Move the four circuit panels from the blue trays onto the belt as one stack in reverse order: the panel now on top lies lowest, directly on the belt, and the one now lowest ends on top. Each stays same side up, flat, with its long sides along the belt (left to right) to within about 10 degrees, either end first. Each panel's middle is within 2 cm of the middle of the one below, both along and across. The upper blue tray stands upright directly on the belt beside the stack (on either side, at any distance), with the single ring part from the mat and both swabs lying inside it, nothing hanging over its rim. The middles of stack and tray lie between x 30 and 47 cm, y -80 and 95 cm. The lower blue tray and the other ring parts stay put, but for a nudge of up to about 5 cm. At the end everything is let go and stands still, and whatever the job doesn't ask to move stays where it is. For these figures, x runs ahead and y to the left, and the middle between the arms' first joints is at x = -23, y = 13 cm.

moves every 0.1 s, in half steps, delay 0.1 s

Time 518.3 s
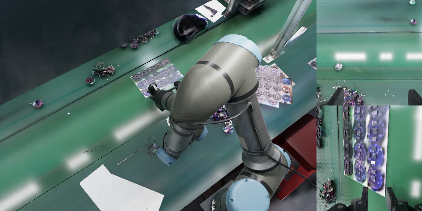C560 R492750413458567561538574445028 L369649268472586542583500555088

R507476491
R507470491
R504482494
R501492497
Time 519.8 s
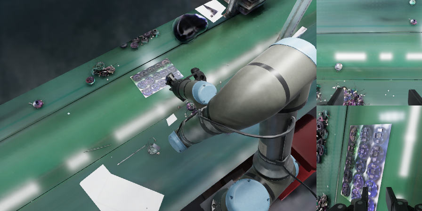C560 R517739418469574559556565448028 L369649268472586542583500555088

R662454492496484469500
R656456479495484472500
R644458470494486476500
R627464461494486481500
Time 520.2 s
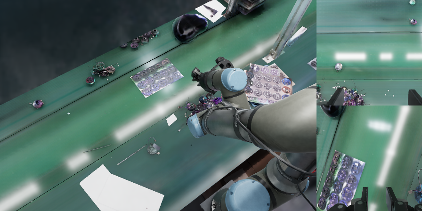C560 R543732417477580555570553452028 L369649268472586542583500555088

R605470460494488485500
R578476465495490489500
R546486476497494493500
R518492490
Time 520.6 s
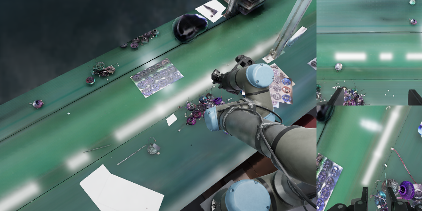C560 R565726409482585550579542456028 L369649268472586542583500555088

R504498498
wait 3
R503502501
R509506507495498498500
R522510517492494497500
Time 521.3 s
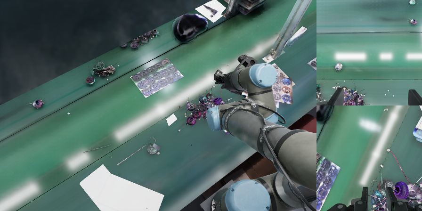C560 R566725409483585549580541457028 L369649268472586542583500555088

R536514524487490495500
R549518529482486494500
R562520533478484494500
R576522535475480498500
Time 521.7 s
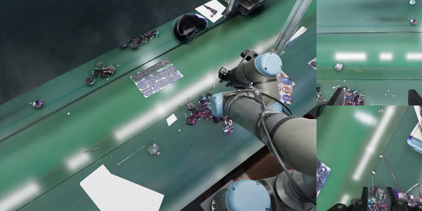C560 R573728413483590540584535459028 L369649268472586542583500555088

R588522532475480502500
R599520530475478508500
R610518523477478512500
R620514517479478517500
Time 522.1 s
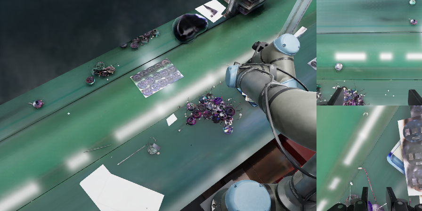C560 R590732419476595522589530466028 L369649268472586542583500555088

R628512509482480523500
R633506500486482528500
R636502493492484532500
R637496485497488534500
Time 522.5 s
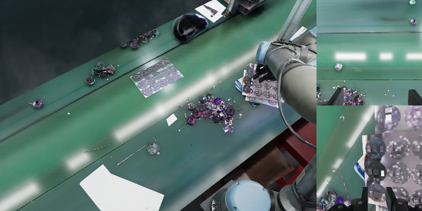C560 R611733420463592509588538472028 L369649268472586542583500555088

R637494479502492536500
R632490473506494534500
R626490469510498533500
R616488466512500529500
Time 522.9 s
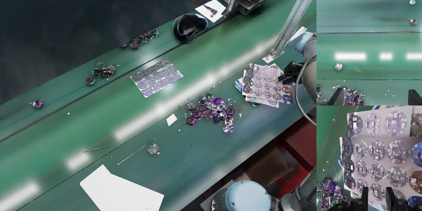C560 R639732416441580507578559479028 L369649268472586542583500555088

R605488466514504527500
R591488468514504522500
R573490473512504519500
R553494477510504513500
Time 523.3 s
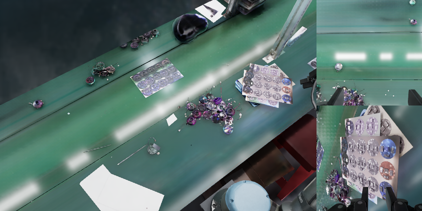C560 R657729410429568514566573483028 L369649268472586542583500555088

R533496486506502508500
R515500494
hold
hold
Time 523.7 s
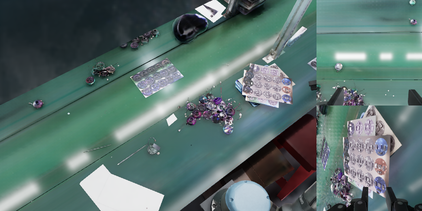C560 R663728408425564517563577485028 L369649268472586542583500555088

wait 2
R490524502503500512500
R471572504507498536500
R459612506513500557500
R466604508513504551500
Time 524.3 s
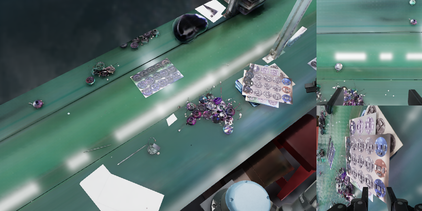C560 R660736408417553518551585487028 L369649268472586542583500555088

R484556504507506527500
R496514502500502506500
hold
hold
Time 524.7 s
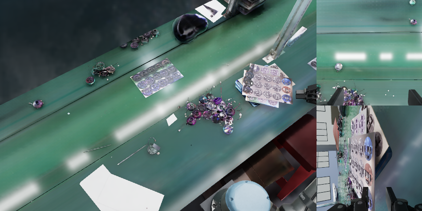C560 R657746409410537522536593490028 L369649268472586542583500555088

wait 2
R490500502
R482502503
R474502506
R477500508
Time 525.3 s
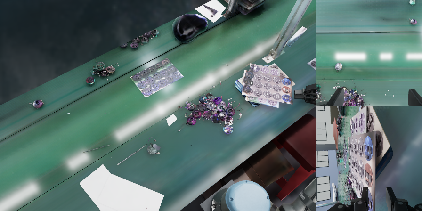C560 R655747409410537522536593490028 L369649268472586542583500555088

R477498508
R476498506
R474496506
R476498506
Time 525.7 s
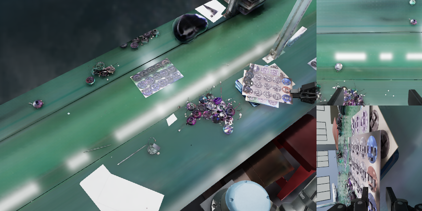C560 R650747410410537522536593490028 L369649268472586542583500555088

R487494505502500499491
R498490501502500499491
R503480501501500502489
R502474499
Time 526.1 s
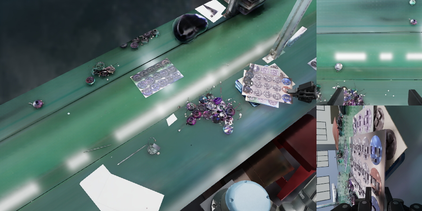C560 R648746411410537522536593490019 L369649268472586542583500555088

R501468502502500504495
R500466500
R501474502502502504500
R500474500
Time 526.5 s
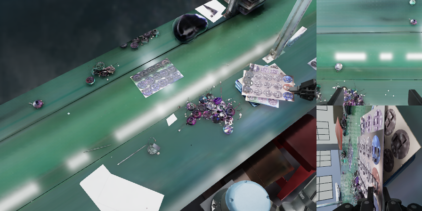C560 R648741411409535522534594491014 L369649268472586542583500555088

R498472501502500504500
R498476501
R497474503503500503486
R494472502502500504486
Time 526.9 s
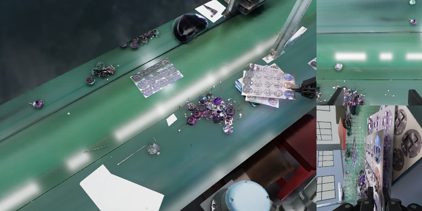C560 R648737411408533522532594491014 L369649268472586542583500555088

R496474502502500504486
R496476502501500502493
R494472502503502501493
R494474502503500501493
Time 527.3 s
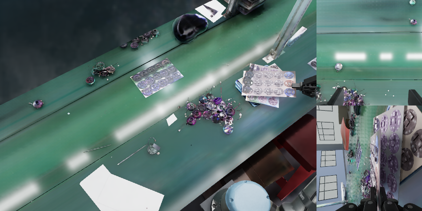C560 R647734411408532522530595491007 L369649268472586542583500555088

R496476502
R499472503
R500474500
R500482500
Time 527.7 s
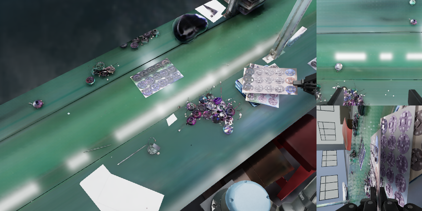C560 R646728411408531522530595492007 L369649268472586542583500555088

R500492500
R500496500
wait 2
R469492515500496504493
R388478548501482513493
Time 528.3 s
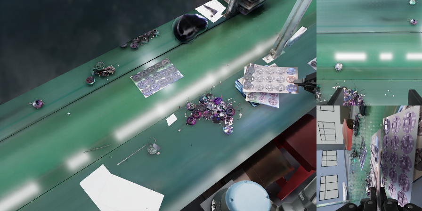C560 R646727411408531523530595492007 L369649268472586542583500555088

R283460579500468522493
R206446585499456529493
R300462550497472519493
R303466533496472517493
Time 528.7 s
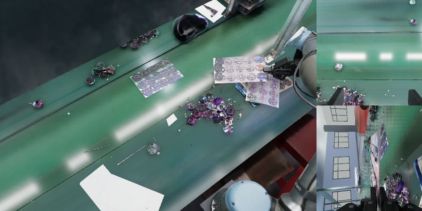C560 R608720424402518503518598497007 L369649268472586542583500555088

R311468519494476516493
R305468515494474516493
R413486504497490508493
R480496500
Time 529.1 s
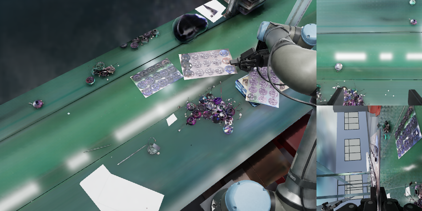C560 R576714428401509488509599495007 L369649268472586542583500555088

hold
hold
hold
R479508513501494497493
R425528545504476490493
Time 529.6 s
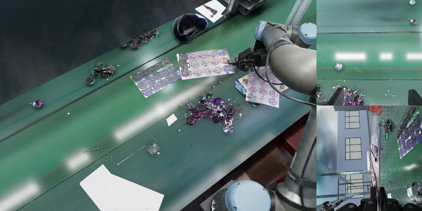C560 R575714428401508487509600495007 L369649268472586542583500555088

R348556582510454478493
R284580600514440470493
R254586595517440469493
R268578572519450473493
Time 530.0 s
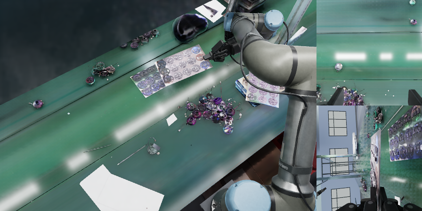C560 R546724442411523462522597507007 L369649268472586542583500555088

R336554543514468481493
R422528516507484491493
R482510503
R500504500
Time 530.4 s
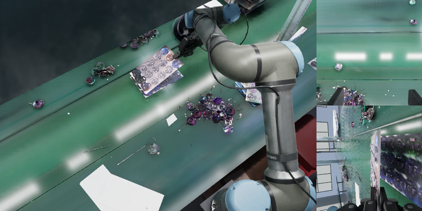C560 R520732450423536448530593520007 L369649268472586542583500555088

R498504501
R498504501
hold
hold
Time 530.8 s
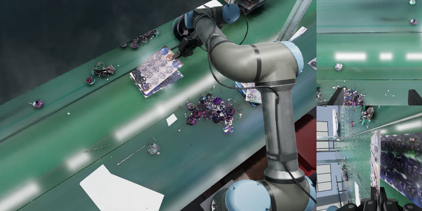C560 R519733450423536447530593520007 L369649268472586542583500555088

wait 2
R500508500
R500514500
R501518502
R501520502
R501520502
R499518503
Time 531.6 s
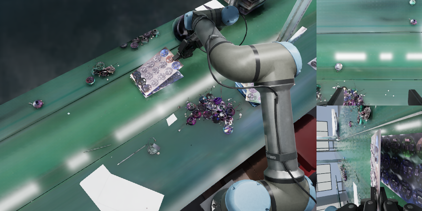C560 R519736450423536447530593520007 L369649268472586542583500555088

R501522502507500491521
R503528501512502482521
R504530500514500477521
R503526503513500479510
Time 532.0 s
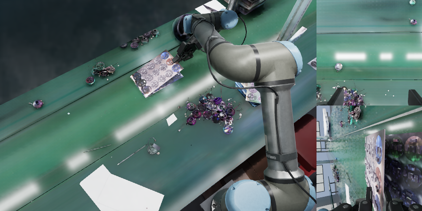C560 R520741450426544450537590524023 L369649268472586542583500555088

R503526503512500482500
R503524501511500485500
R503524501512500486500
R503526503510500487500
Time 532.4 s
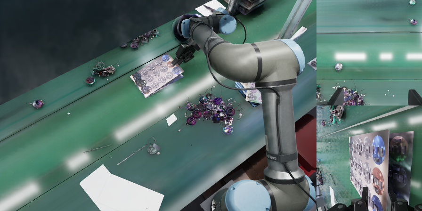C560 R520747451431556453547583530028 L369649268472586542583500555088

R511516506507500491500
R518508512504500494500
R515500509
R515502509
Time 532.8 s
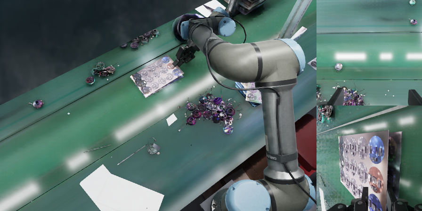C560 R522750452435561455551579534028 L369649268472586542583500555088

R515500509
R518500512
R517498510
R515498509
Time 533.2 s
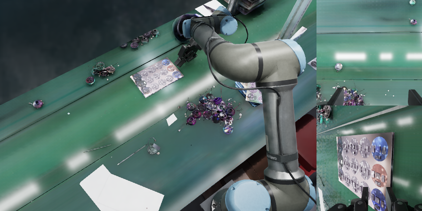C560 R525750454435561456551579534028 L369649268472586542583500555088

R514496507
R511496506
R511496506
R511488506
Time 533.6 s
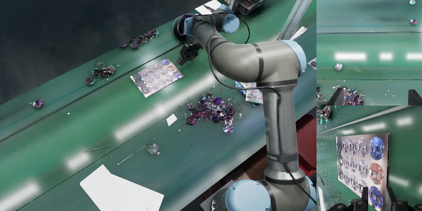C560 R527749455435561456551579534028 L369649268472586542583500555088

R511478506
R514470507
R509478505
R506486504
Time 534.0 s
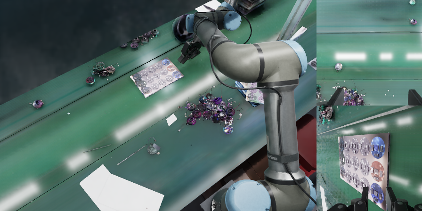C560 R529746456435561455551579534028 L369649268472586542583500555088

R500494500
R500496500
R500496500
R500496500
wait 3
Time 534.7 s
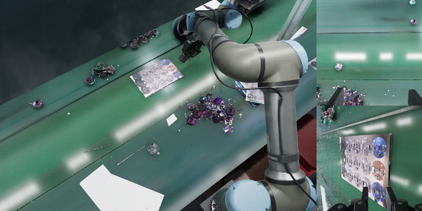C560 R529745457435561456551579534028 L369649268472586542583500555088

hold
R541492489499504498500
R637476453495512498500
R745454396490520498500
R687464414493514499500
R688460386493516499500
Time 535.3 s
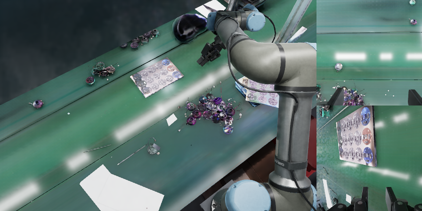C560 R556740446432561459555579527028 L369649268472586542583500555088

R675464365491516499500
R676460356489518500500
R574480429496506500500
R518496481
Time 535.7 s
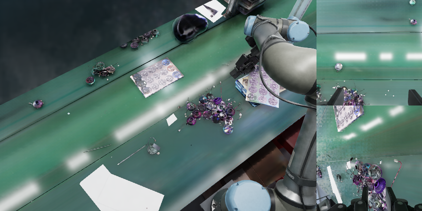C560 R585733424428559462557580517028 L369649268472586542583500555088

hold
hold
hold
R519500499500506500500
R565498490502522499500
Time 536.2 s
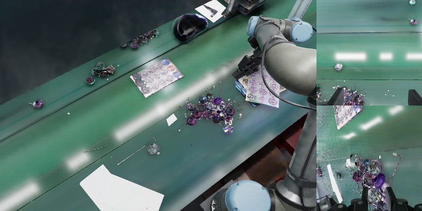C560 R586733423429559462557580517028 L369649268472586542583500555088

R627496472506542498500
R679492450508558494500
R706490428510566493500
R707486408508570494500
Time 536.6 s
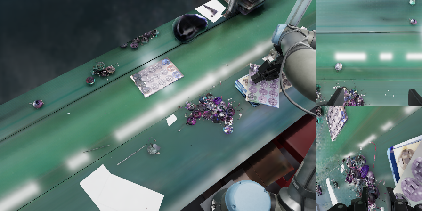C560 R611733417423562485562579504028 L369649268472586542583500555088

R686486400508566494500
R646486408507554495500
R593490437506534498500
R540494470502516499500
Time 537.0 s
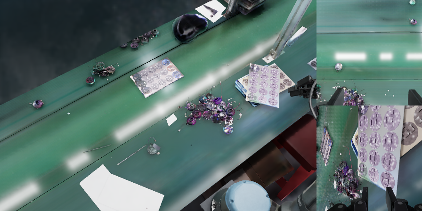C560 R640731401425564516562577485028 L369649268472586542583500555088

R510500493
R500500500
hold
hold
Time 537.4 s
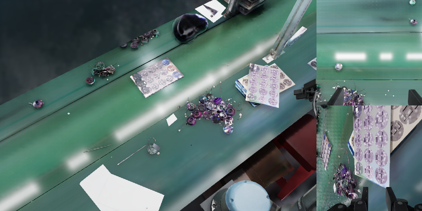C560 R645730398426564521562577481028 L369649268472586542583500555088

R496512500500498506500
R486538502504496520500
R474570506508496535500
R472588510512498543500
R476584510513502540500
